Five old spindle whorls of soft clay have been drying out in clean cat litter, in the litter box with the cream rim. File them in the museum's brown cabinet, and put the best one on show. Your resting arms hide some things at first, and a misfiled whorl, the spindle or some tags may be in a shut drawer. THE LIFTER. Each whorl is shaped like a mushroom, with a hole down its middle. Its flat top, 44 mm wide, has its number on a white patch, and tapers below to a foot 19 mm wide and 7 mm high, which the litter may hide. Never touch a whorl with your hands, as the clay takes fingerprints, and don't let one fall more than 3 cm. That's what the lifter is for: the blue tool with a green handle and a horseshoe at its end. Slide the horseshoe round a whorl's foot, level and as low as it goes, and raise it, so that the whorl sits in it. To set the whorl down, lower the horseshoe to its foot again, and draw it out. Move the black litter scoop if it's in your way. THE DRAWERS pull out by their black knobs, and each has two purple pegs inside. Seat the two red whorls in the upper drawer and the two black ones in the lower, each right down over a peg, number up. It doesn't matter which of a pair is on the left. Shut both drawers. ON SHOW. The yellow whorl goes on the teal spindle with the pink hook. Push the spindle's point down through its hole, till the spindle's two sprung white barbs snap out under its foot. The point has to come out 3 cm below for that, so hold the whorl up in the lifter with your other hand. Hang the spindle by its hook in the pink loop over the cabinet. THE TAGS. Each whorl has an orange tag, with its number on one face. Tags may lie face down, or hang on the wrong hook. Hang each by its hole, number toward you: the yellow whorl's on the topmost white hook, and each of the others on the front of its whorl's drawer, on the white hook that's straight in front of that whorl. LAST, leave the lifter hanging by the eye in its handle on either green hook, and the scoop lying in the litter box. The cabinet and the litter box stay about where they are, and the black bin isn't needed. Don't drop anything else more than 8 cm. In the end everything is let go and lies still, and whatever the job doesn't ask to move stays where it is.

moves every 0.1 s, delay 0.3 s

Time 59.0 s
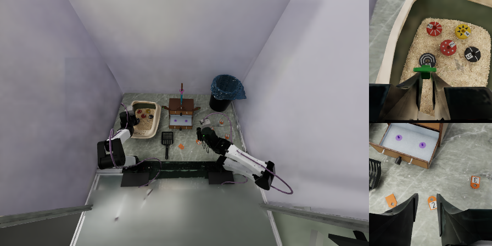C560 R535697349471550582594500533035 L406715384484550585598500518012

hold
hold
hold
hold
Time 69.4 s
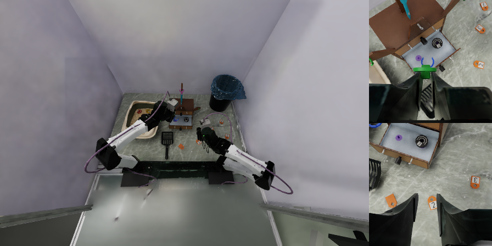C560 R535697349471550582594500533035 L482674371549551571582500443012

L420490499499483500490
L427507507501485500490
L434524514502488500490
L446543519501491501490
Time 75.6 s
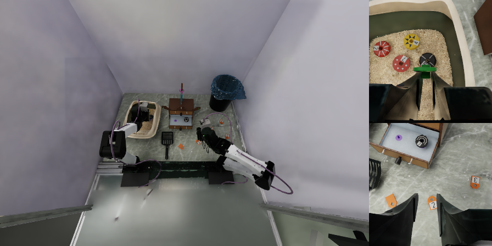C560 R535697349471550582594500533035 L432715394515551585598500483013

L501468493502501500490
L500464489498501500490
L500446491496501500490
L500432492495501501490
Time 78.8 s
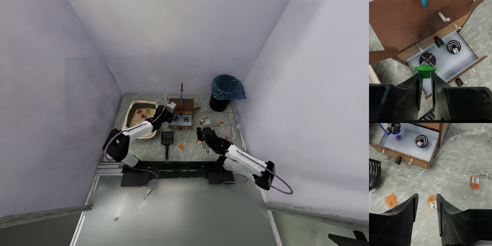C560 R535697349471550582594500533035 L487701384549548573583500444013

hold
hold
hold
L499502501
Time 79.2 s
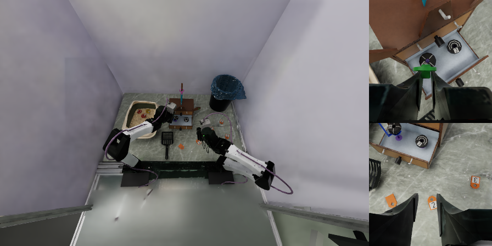C560 R535697349471550582594500533035 L487702384549547573583500444013

L498504503499500501490
L498504503
L499503502
L499503502499500501490
L499505502
L499509502498500502490
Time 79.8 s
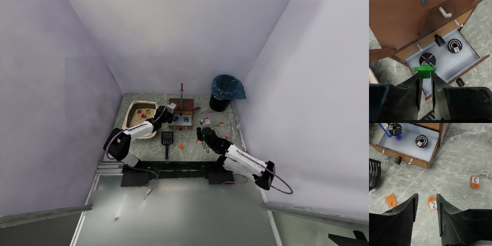C560 R535697349471550582594500533035 L487704384549549573583500444013

L499512502497500502490
L498512501497500502490
L498511500497500502490
L498506500
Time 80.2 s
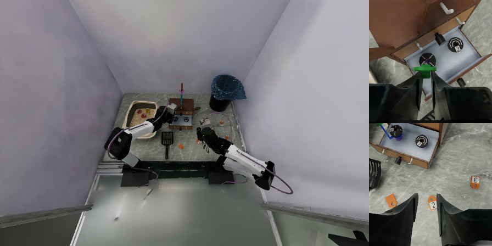C560 R535697349471550582594500533035 L487707385548551571583500444013

L498503500
L498502500
L498502500
L498502500
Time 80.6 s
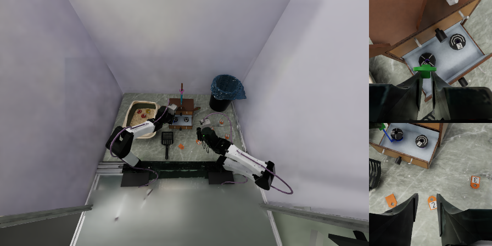C560 R535697349471550582594500533035 L487708385548552571583500444012

L498502500
L498501500
L498501500
L498501499
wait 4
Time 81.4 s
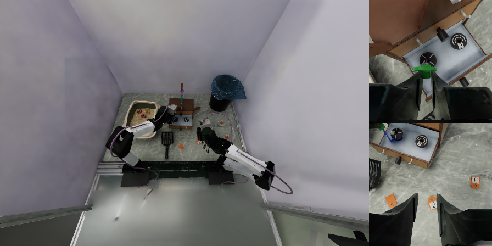C560 R535697349471550582594500533035 L487709385547553571583500445012

hold
hold
hold
R489499507507505504500 L500499496502500499490
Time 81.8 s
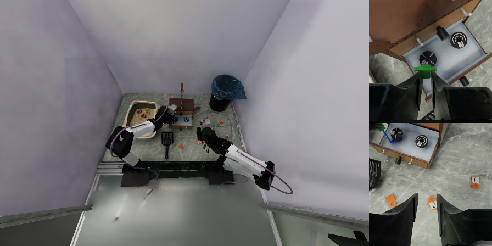C560 R535697349471550582594500533035 L487709384547553570583500445012

R478497515513510507500 L499500492503501499490
R461512518517515509500 L496500487503501499490
R450525520518519510500 L493499483
R445542519518522508500 L490497481
R443546519520523509500 L489496481
R449537519521523511500 L490490483
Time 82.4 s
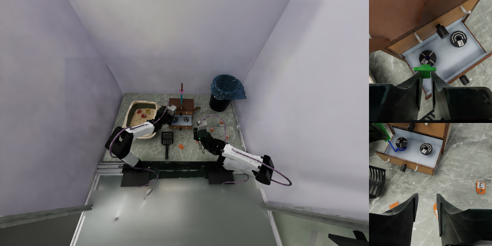C560 R525703351475542587596498528035 L485710382548552571583500444012

R453523520522522513500 L491485484500500500490
R459500520520519517500 L493475487499500501490
R466489517518515517500 L494469489
R483485510513511514500 L491455495499498501490
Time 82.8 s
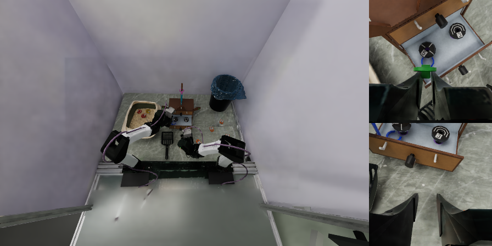C560 R510727353491533594598486514035 L483708378548552571583500444013

R494487506508508509500 L488441500501496499490
R500489503505505505500 L467438504502490499490
R500491501503504504500 L445444504502483499490
R500493501503503503500 L426461503500478500490
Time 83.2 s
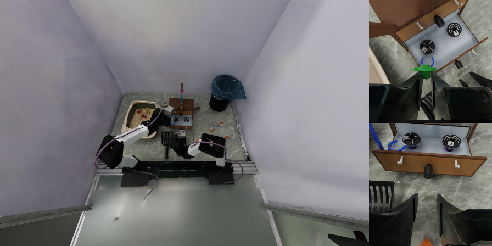C560 R502726357498520598600497503035 L481698376547553570583500444013

R500494501502503502500 L418472502498475501490
R499495500502502502500 L416485502498474501490
R499496500 L416492503498474500490
L417502503499474500490
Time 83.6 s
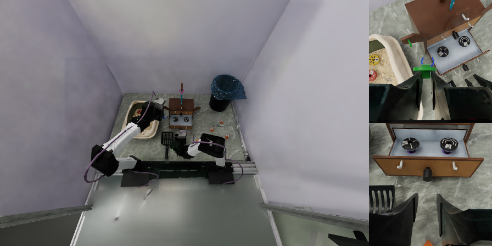C560 R502725358499518598600499501035 L462683379534550580592500460013

L418511503500474500490
L430525503500478500490
L441532504501481500490
L464533507503488500490
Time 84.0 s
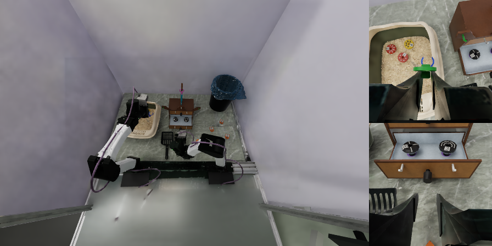C560 R502724358500517599600500500035 L431683380507552585600500492013

L480531510505494500490
L493534511505498500490
L497537510505499500490
L499530510505500500490
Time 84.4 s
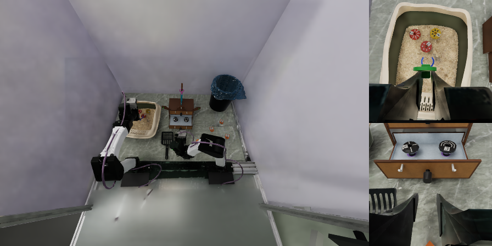C560 R502724358500517599600500500035 L418696380495555584600500505013

L500521511506500500490
L499506512507500501490
L499497510507500501490
L499494508506500501490
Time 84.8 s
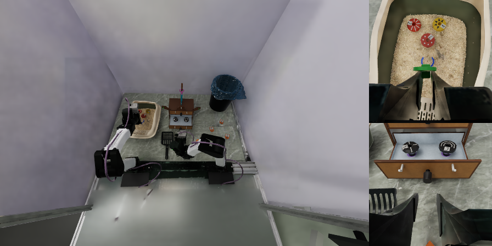C560 R502724358500517599600500500035 L418708380495557582600500506013

L500495505504500501490
L500498504503500500490
L500499503
L500499502
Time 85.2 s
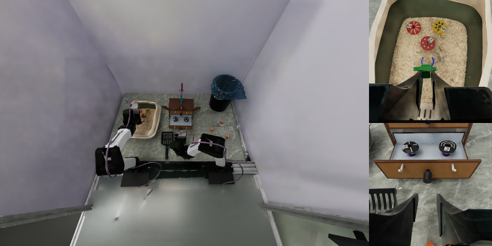C560 R502724358500517599600500500035 L418707382495553584600500506012

hold
hold
hold
hold
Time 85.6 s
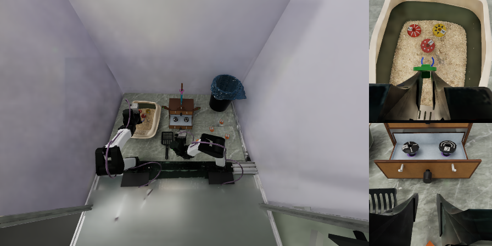C560 R502724358500517599600500500035 L418707382495551586600500506012

hold
R500500510 L501507503
R501500520 L501513506
R500501528 L501517509
R501502535 L501516510
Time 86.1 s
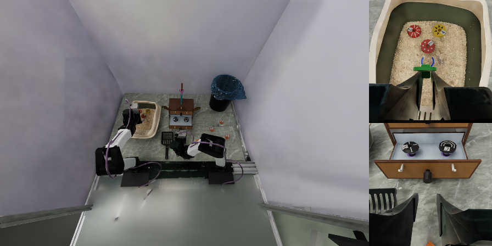C560 R502724358500517599600501500035 L418707383495551586600500506012

R499504537 L501509513
R496505537499498497500 L501504515
R496504543500498497500 L501502515
R496504549500497497500 L502501516
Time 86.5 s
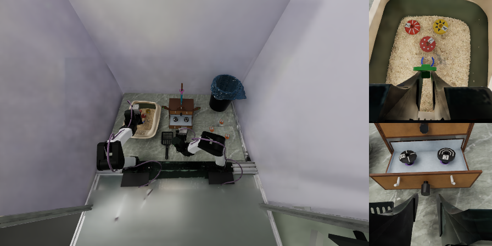C560 R503723366502517599600503498035 L418714384495554584600500506012

R496504555500497497500 L502497517503500501490
R496504558499496498500 L502496518
R496504554499496498500 L501495518
R496504549500496498500 L499495517
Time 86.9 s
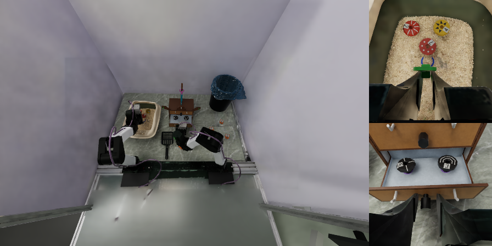C560 R503723380503516599600502497035 L417717388495553585600500506012

R496504539500496497500 L500495516
R495504531500497497500 L500495516
R495504519499497498500 L501494512
R496504511499497498500 L501495509
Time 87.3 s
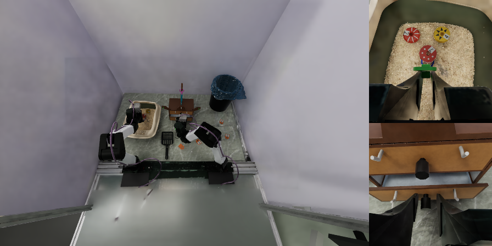C560 R503723395503516599600502497035 L417717392495552585600500506012

R497505507499497498500 L501495505
R499506506499498498500 L501495505
R500506506 L501495505
R501506506 L501495505
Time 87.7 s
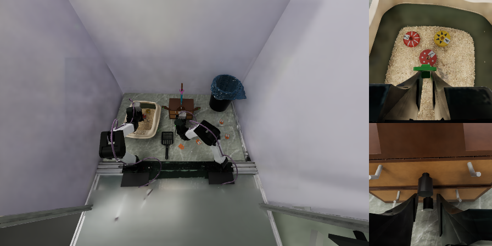C560 R501722398501516599600502499035 L417717394495552585600500506012

R500506505 L501495504
R501505504 L502496502
R501505503 L502498500
R501505502
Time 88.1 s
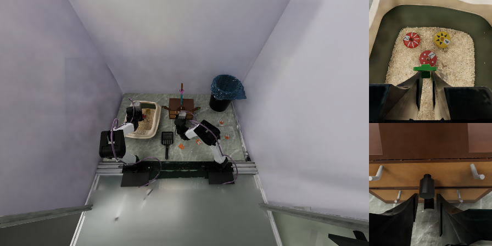C560 R501722399500516599600501499035 L417716395495551586600500506012

R502504503
R502504503
R502505503 L500498501
R502505502 L500497501
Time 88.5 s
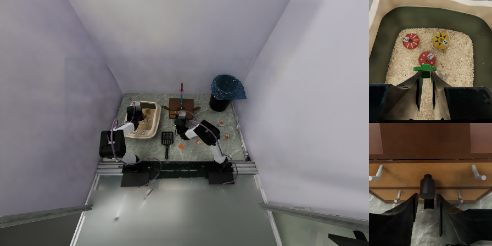C560 R501722399500516599600500499035 L417716395495552585600500506012

R502504502 L500497501
R502504503
R502505503
R502505503
R500505492 L500495500502500499490
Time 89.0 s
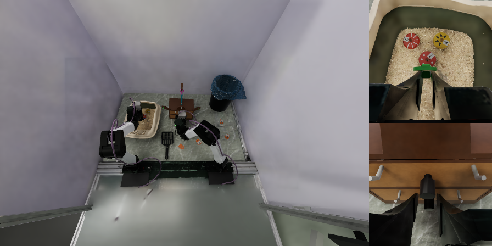C560 R501722399500516599600500499035 L417716395495552585600501506012

R499505481 L500491500503501500490
R504517463494500495500 L500487501504501500490
R510529446489500489500 L499484501505500500490
R511499450485501492506 L499486501504500500490
R509459466484503498506 L499490500503500500490
R505425487487505507506 L499493500
R500416499489505511500 L499495500
R502446497488504507500 L499487500504500500490
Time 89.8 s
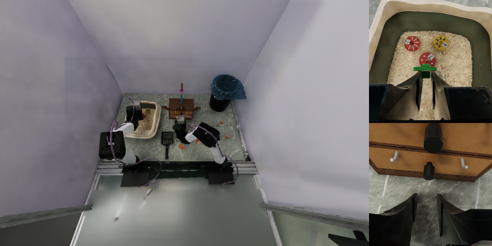C560 R502729386499530595599489504040 L417713395495550587600501506012

R508482491486502500500 L499479499506500500490
R511508486486501496500 L499474495503500500490
R511511486490501496500 L500473491498500500490
R508503490495501499500 L500460492496500499490
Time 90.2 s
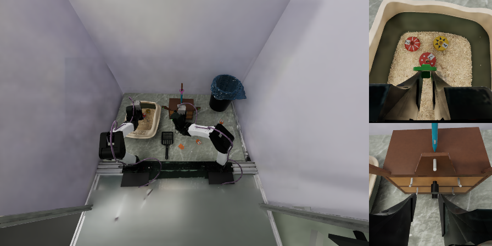C560 R499701390498534594600504501042 L417711395494548587600501506012

R505497493 L499448494495500499490
R503493495 L499445494495500499490
R503492496500502502500 L499450493495500499490
R503492496501502502500 L500471490493500499490
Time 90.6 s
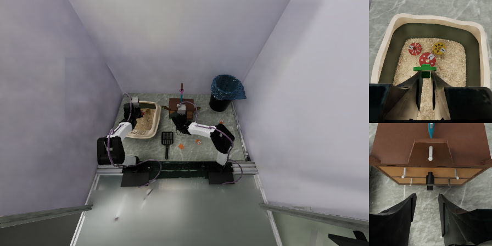C560 R501706387499542591600498502042 L417698395494547588600501506012

R502491497501502502500 L500489488491500499490
R500492499 L500504489491500499490
R500496499 L500508491493500499490
L500507495495500499490
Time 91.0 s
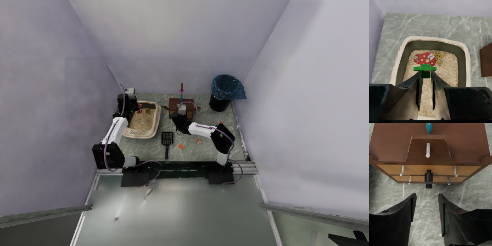C560 R501705386500543590600500501042 L417680395494546589600501506012

L500504497
hold
hold
hold
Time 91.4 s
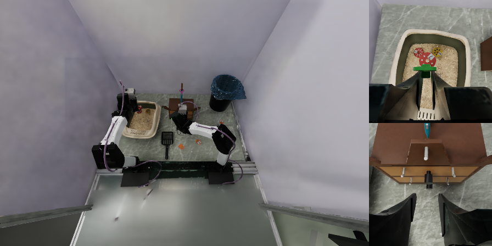C560 R502704386500543590600501500042 L417682393495551586600501506012

hold
hold
hold
R500502500
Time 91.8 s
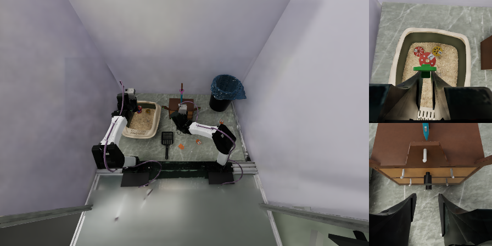C560 R502704386501542591600501499042 L417682393495552585600501506012

R500502500
R499506508
R499511517
R498514522
R499517526
R499516525
R497512523500497501500
R495507516501496501500
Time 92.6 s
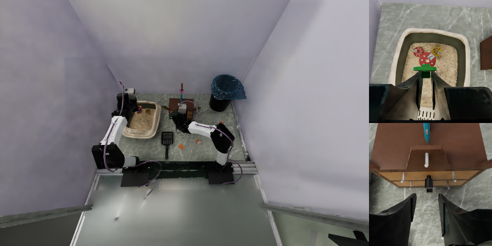C560 R502706390503542591600500497042 L417682393495552585600500506012

R495505510500496501500
R495504506500496501500
R495504505500496501500
R496505505500497501500
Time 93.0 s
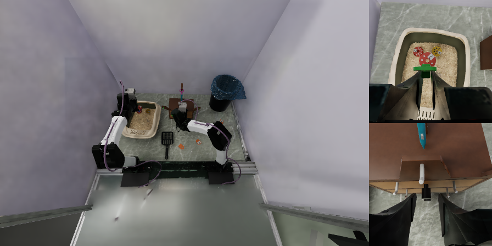C560 R502708395503541591600499497042 L417682393495552585600500506012

R496505505499497501500
R498506504
R499505503
R499502501
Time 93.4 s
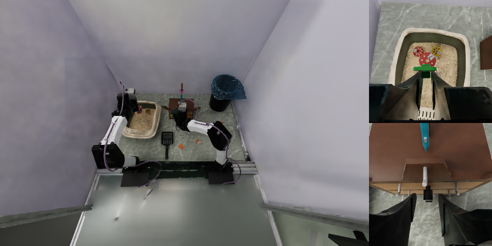C560 R501708395501541591600500498042 L417682393495552585600500506012

hold
hold
hold
hold
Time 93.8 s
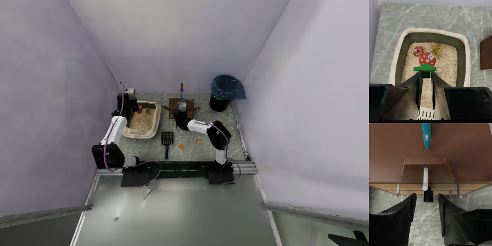C560 R501709396500542591600500500042 L417682393495552585600500506012

R500500499500500500468
R500499499500500500468
R500499499500500500477
R498499499500500501494
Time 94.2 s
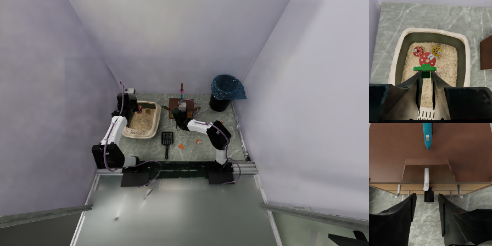C560 R501709396500542591600501500033 L417682393495552585600500506012

R499499499500500501494
R499500499500500501494
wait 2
R498500489
R496500478
R498501464
R499501450
R499501441
R499501440
